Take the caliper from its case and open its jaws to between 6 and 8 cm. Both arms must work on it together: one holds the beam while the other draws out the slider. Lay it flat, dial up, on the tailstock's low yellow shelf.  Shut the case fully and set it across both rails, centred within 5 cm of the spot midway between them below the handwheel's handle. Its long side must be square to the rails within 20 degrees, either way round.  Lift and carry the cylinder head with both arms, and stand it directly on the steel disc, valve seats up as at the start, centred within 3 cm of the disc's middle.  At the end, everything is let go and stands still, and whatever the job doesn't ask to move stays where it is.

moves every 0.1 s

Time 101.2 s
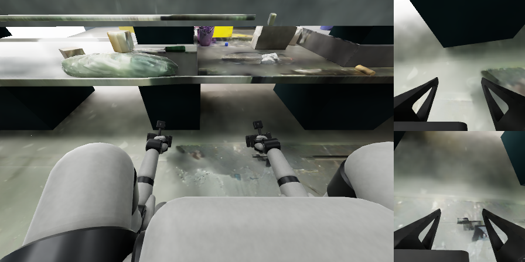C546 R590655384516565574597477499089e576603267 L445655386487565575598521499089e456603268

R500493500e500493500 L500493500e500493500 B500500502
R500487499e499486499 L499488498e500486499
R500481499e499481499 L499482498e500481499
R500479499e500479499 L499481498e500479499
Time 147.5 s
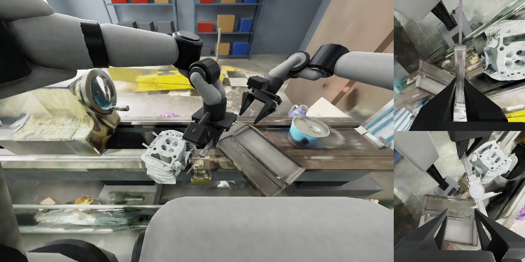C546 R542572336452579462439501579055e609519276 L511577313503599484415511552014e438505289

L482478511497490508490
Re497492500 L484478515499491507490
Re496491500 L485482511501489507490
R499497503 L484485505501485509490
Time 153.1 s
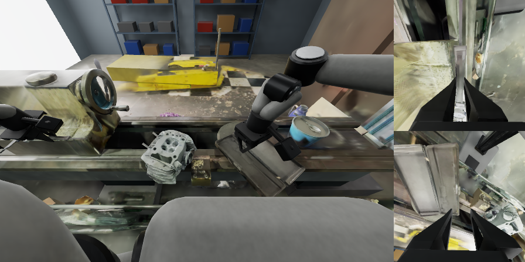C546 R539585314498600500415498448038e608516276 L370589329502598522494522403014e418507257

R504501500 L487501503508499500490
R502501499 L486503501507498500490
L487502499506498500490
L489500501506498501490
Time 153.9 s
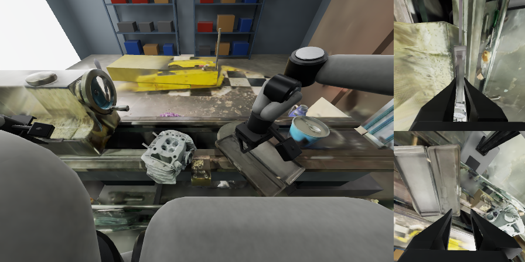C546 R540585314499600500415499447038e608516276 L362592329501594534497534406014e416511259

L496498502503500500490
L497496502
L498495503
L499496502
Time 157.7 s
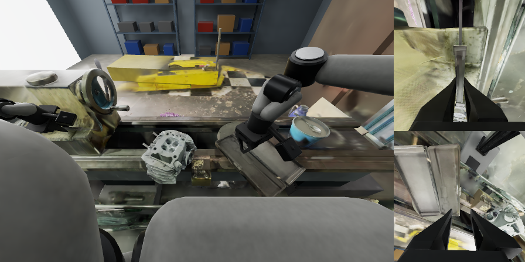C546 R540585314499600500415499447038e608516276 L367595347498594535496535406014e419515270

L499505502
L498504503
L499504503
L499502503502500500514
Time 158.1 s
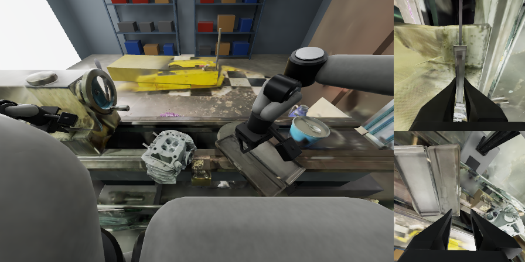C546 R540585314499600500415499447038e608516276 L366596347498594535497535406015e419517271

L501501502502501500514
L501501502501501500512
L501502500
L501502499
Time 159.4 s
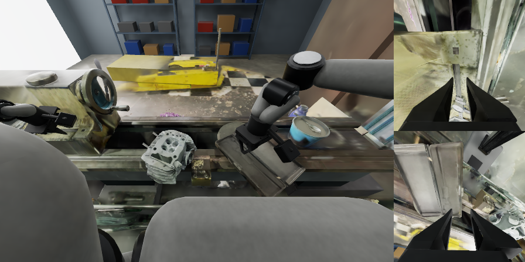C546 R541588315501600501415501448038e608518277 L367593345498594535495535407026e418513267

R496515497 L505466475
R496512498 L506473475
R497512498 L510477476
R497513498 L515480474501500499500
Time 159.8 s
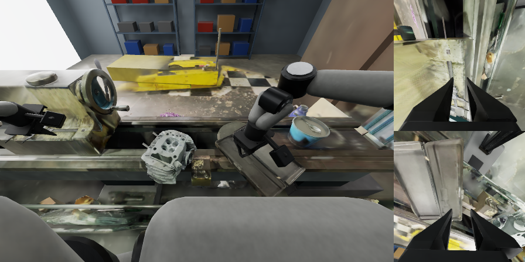C546 R541593315502600501415502448038e608521278 L372585334499593536495536407026e418505253

R497513497 L516483475
R497513497 L519491484499504498500
R497514498 L529502492497508497500
R497511498 L529506496497508497500
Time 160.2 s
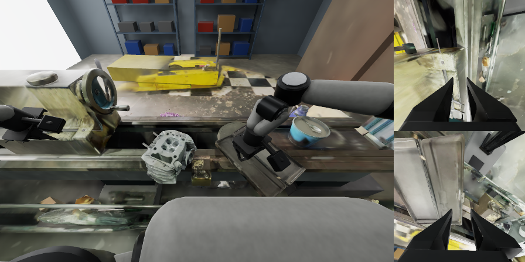C546 R541599315502600501415502448038e609525279 L381585328504594534490534407026e418503244

R497510498 L530509499497508496507
R498510499 L530509503498509496507
R498512499 L535514504497510495500
R497508500 L526510504498507497500
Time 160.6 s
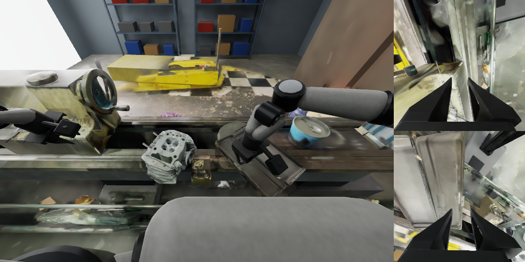C546 R541603314502600500415502447038e609528279 L392589329513595529481531407032e418503246

R498507500 L525509504500507497500
R499509501500500502500 L530509505500508497500
R499512501 L535513503499509496500
R499508499 L527508504500506497500
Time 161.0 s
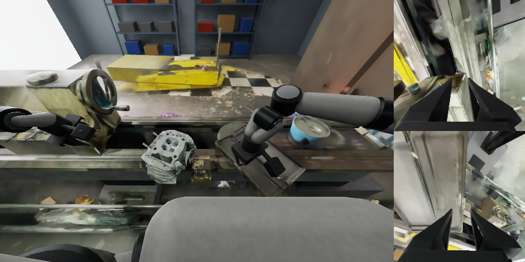C546 R542607315501600501415502447038e609531280 L403594331519594527473532409032e418504248

R497502499 L525506505501505498508
R497499500 L530506506502506498508
R498499500 L536507507503507498500e497502500
L526502507502505498500e497502499
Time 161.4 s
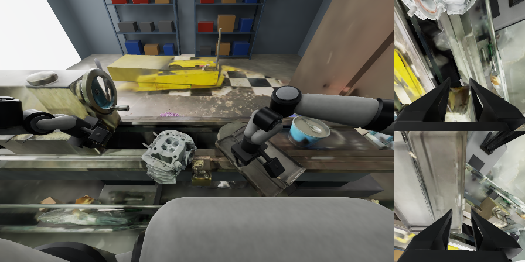C546 R541607315501600501415501447038e609531280 L416597333525593527465534413039e418504249

R498499500 L524500507503504497505
L523500507505503498505
L535499512507505498500
L525499508504504499500
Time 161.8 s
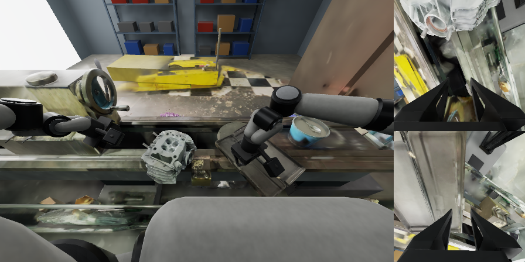C546 R541607315500600501415501447038e609531280 L426599335529591530462540417043e418505250

Re498495501 L523493512505503498506
Re498495501 L526488518508502497506
L533487520509503497500
L523490514506502498500
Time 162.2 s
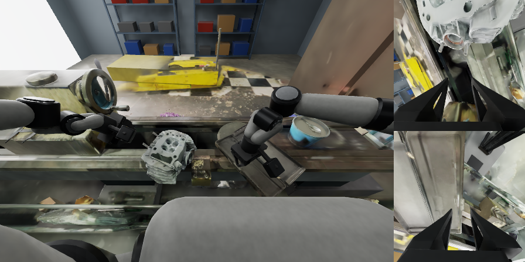C546 R541608315500600500415499447038e609531280 L436597340533587536461548421047e418505252

L521487514507501498506
L523482519510500497506
L530478521511501496500
L520484515507501498500
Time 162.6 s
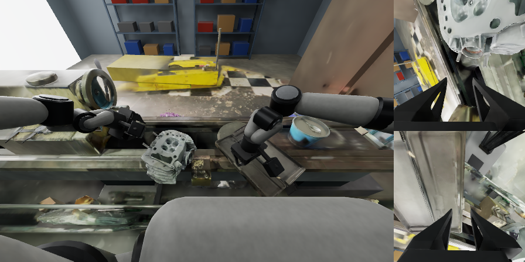C546 R541607315500600501415500447038e609531280 L445593346537582545462557427052e419504253

L522481514508501498506
L526478515511499498506
L533475515512500498500
L521483509508501499500
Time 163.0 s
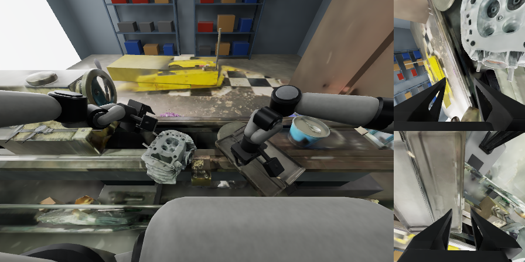C546 R541607315500600500415500447038e609531280 L455586351539574555464567435057e419504253

L522486505507500499507
L528485505509498498507
L535482504510500497500
L523486504507500499500
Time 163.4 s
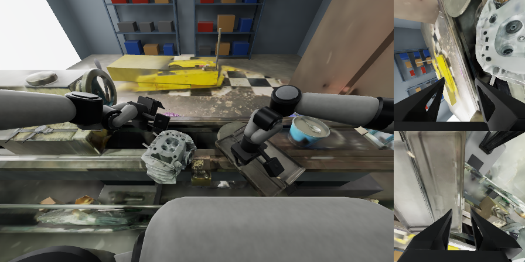C546 R541607315500600500415500447038e609531280 L465582353540567563467575442063e420503254

L518489502505499499507
L518490501505499498507e498502500
L520492500504500497505e498503501
L515493501503499498500
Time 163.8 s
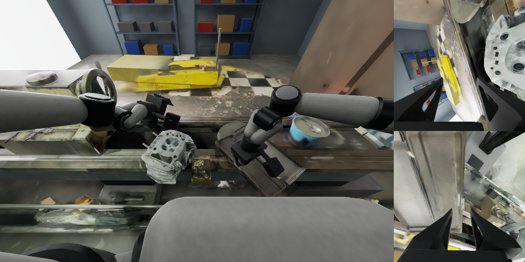C546 R541607315500600500415500447038e609531280 L472580353541562567468578447069e419504255

L508494501503498499500
L510493500503500499500
L510495500502500499500
L509495500502499499500
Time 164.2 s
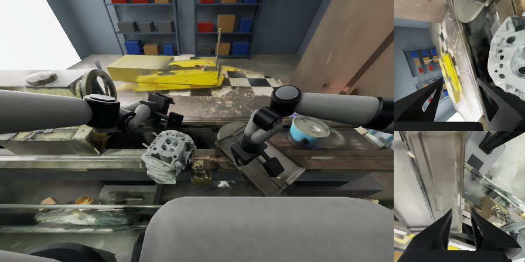C546 R541607315500600500415500447038e609531280 L475578354540559570470581449069e419504256

L509496500502500498500
L509496499
L505497499501500499500
L503497500
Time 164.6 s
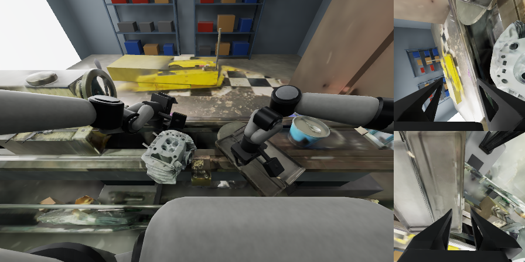C546 R541607315500600500415500447038e609531280 L478577354542557571471582451069e420504256

L501498500
hold
L501498500
L501498500
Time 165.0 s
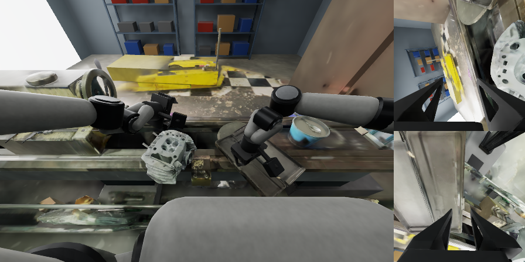C546 R541607315500600500415500447038e609531280 L478578354542557571471582451069e420504257

L501498499
L501498499
hold
L499498501
L499498501
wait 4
R499508501499499500493
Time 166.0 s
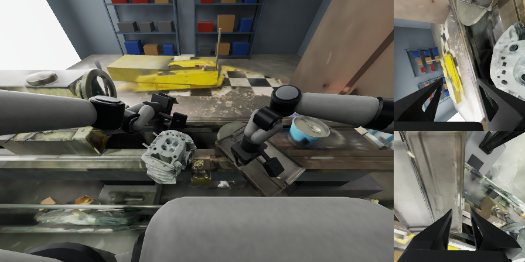C546 R541608316500600501415500447037e609531280 L478578354542557571471582451069e420504257

R497517502499499500493
R497514500
R497512498
R498512501
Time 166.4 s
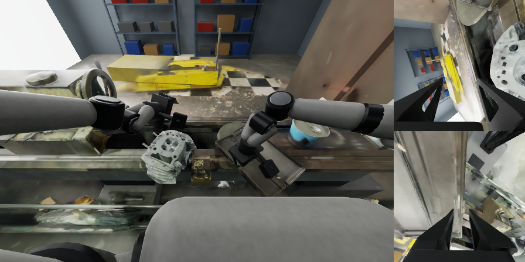C546 R540612316500600500415500447031e608534282 L478578354542557571471582451069e420504257

R498514501
R497508499
R497505500500500500495
R498506500500500500495
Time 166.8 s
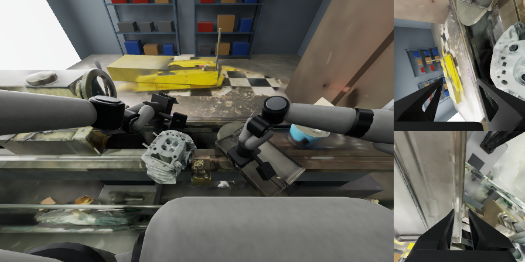C546 R539617317500600500416500446028e607538283 L478578354542557571471582451069e420504257

R499508501
R499508501
R498507500
R498507500
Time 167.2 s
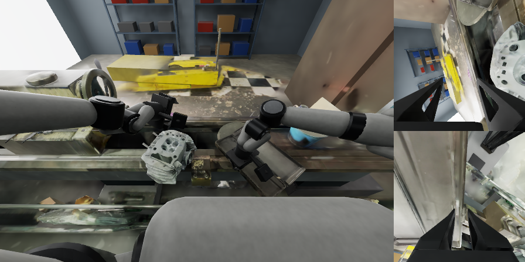C546 R539620317501600500416500446026e607540283 L478578354542557571471582451069e420504257

R499504500500500501474
R499501500500500501474
R500499501500500500488
hold
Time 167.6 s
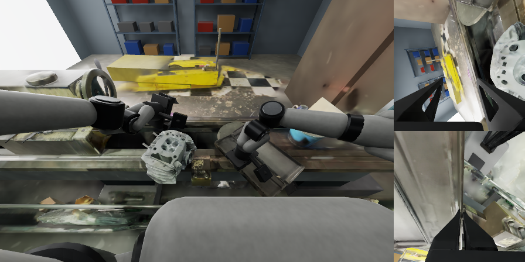C546 R539621317500600500416500446003e607541283 L478578354542557571471582451069e420504257

hold
hold
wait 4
R500492501496500507497
R501484502491500514497
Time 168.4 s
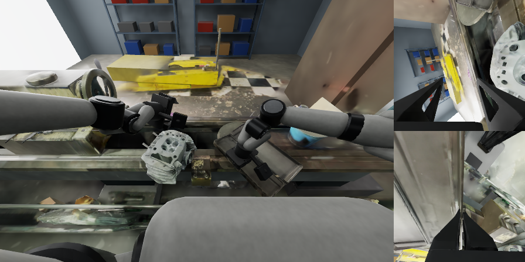C546 R538618318493600496416492446003e607542283 L478578354542557571471582451069e420504257

R501481505489503516497
R502484506489505515497
R496484509489507516497
R495485511490508516497
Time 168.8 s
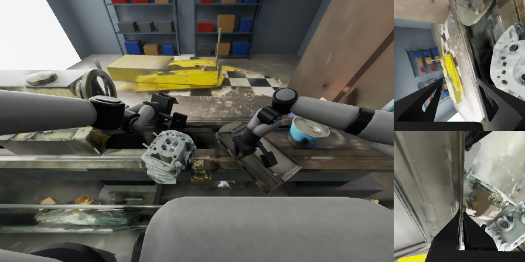C546 R538611323471594485417467455003e609543282 L478578354542557571471582451069e420504257

R493485515491509516497
R491485516491509516497
R490486518492510517497
R490485519493510517497
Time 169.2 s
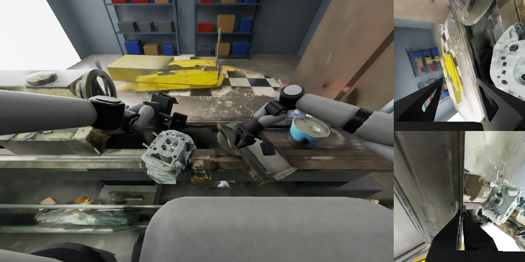C546 R536606331448584482421445471004e608546283 L478578354542557571471582451069e420504257

R492487519494511516497e499504501
R492488518495511516497e499503501
R494488521496512516497
R496490522496512516497
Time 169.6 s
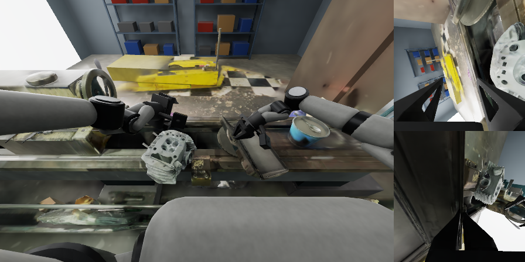C546 R534601340429569487432428487004e608549283 L478578354542557571471582451069e420504257

R497491521497513516497
R496491519498513517497
R500492517498512517497
R502493516498511517497
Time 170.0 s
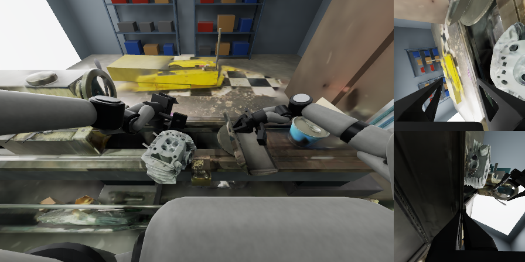C546 R533597348414551499449414498004e609556280 L478578354542557571471582451069e420504257

R505494515499511517497
R505495513500511518497
R506496510501510518497
R506497507501509518497
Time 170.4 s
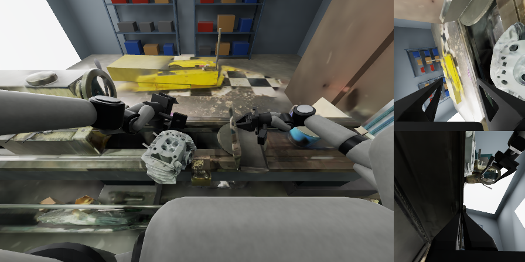C546 R537594354405528514472404503003e608564276 L478578354542557571471582451069e420504257

R508499504502507518497
R510499502503506519497
R512501498503503520497e479544488
R514502496503501520497e470548490
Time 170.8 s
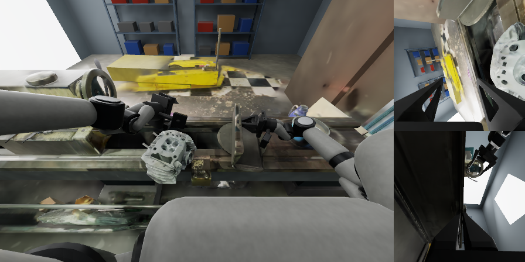C546 R541593355402505521494400499003e605575272 L478578354542557571471582451069e420504257

R506504496501501513540
R497503496499500505540
R496500498500499500539
R498498500500499499518
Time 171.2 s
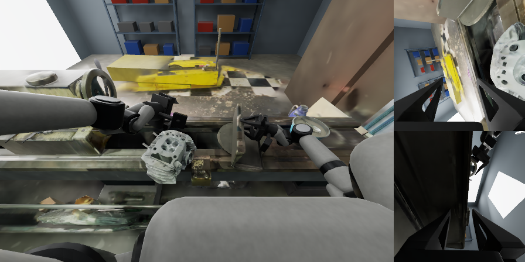C546 R543594354403494522506400499048e600583271 L478578354542557571471582451069e420504257

R499498500500499500506
hold
hold
hold
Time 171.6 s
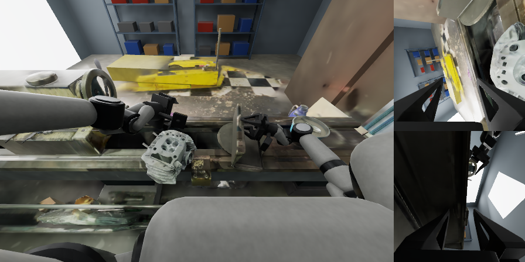C546 R543594354403494522506400499051e600582271 L478578354542557571471582451069e420504257

R498503500498500492507
R496507501497500484507
R498506502497500479510e517480499
R500505503497501479507e516477500
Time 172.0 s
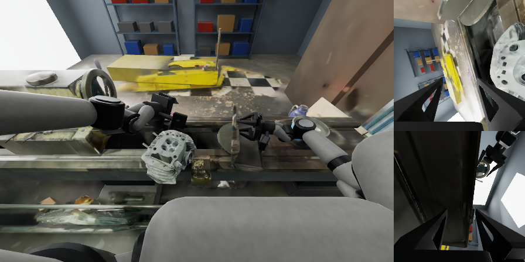C546 R541597354403513520488401504060e604578271 L478578354542557571471582451069e420504257

R500506502497501480506
R500509501496500480500
R501508502496500480500
R501506503497501480500
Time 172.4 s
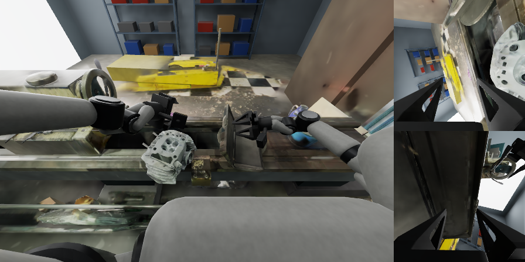C546 R540602354412543519458410510065e610567272 L478578354542557571471582451069e420504257

R514502500499501486489
R526500497500500492489
R534503495500501498482
R533504494500501503489
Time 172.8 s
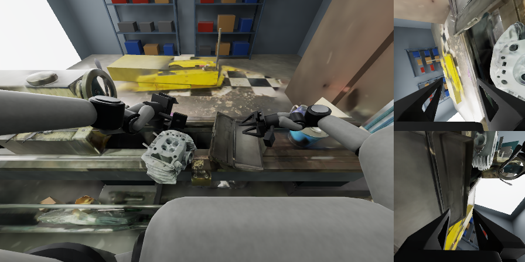C546 R549601353415550519451413510044e613562271 L478578354542557571471582451069e420504257

R531511493500500505489
R528517492500500506495
R523518494500501505500
R516517494500500504500
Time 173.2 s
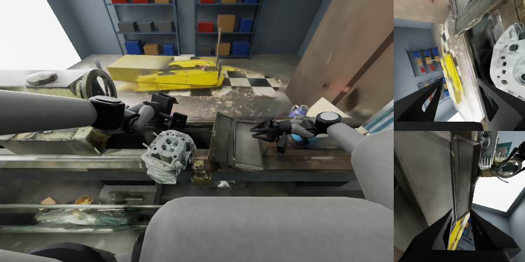C546 R560607351413545519456411509036e612567269 L478578354542557571471582451069e420504257

R509511496
R508505498
R509502498e501499499
R513500498e502496499
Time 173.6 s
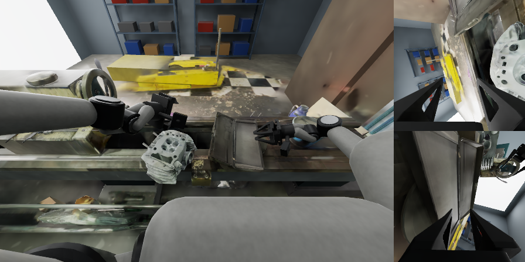C546 R564609350412543519458410509036e611570268 L478578354542557571471582451069e420504257

R511498498
R510497497
R510497498
R510498498
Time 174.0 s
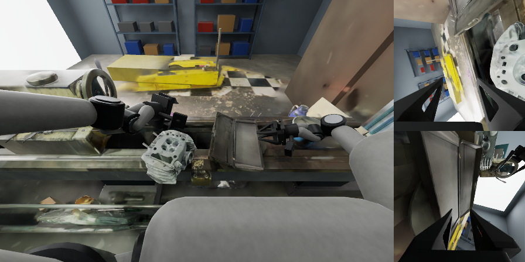C546 R566608349412543519458410508036e612569268 L478578354542557571471582451069e420504257

R509499498
R509498498
R507499498
R505500499
